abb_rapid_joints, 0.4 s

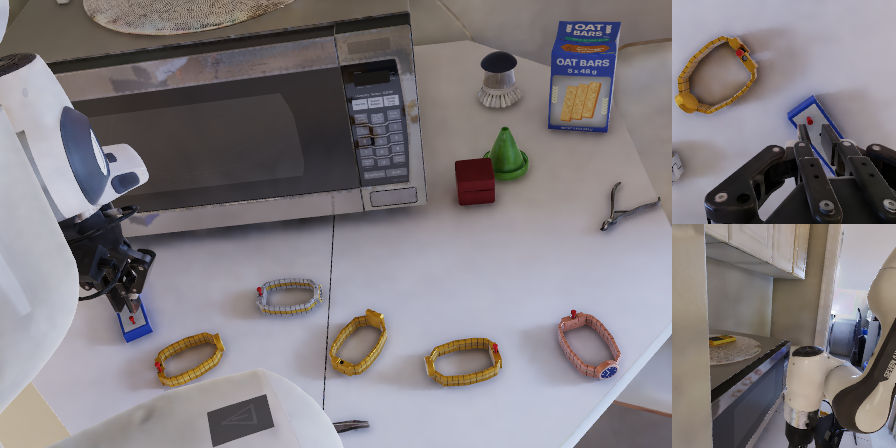R joints 35 26 -2 -131 0 156 38, 444 289 52, 1 0 -100, 4 100 0, 18. Camera -101 -184 691, 71 23 -66, 17 -97 -15
MoveAbsJ [35.3,25.6,-2.1,-130.8,0.0,156.3,37.5], vmax, fine, tool0;
g_MoveTo 18.5;

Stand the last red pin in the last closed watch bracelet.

MoveAbsJ [35.2,25.9,-2.1,-130.5,0.2,156.2,37.2], vmax, fine, tool0;
g_MoveTo 18.3;
